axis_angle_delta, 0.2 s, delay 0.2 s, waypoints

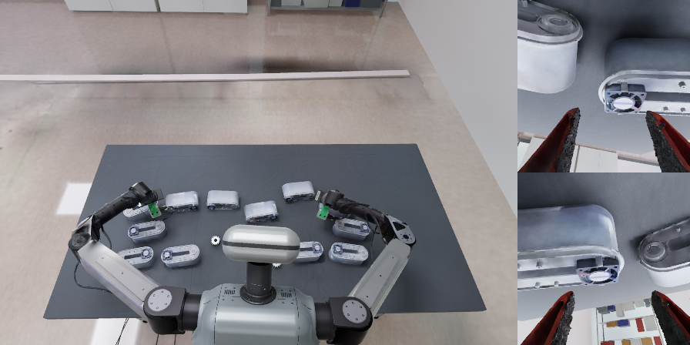R 563 -297 111, 51 -8 -86, 29 95 8, 57. L 510 500 107, 36 17 -92, -47 88 -3, 57. Camera -129 7 1303, 57 1 -82, 5 -100 2

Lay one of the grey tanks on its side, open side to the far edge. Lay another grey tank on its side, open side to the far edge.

right position: 0.0 -0.6 -0.1; rotation: -0.57 0.33 0.75 3.9; gripper: 5.8
left position: -0.1 0.7 0.0; rotation: -0.43 0.23 0.87 1.2; gripper: 5.8
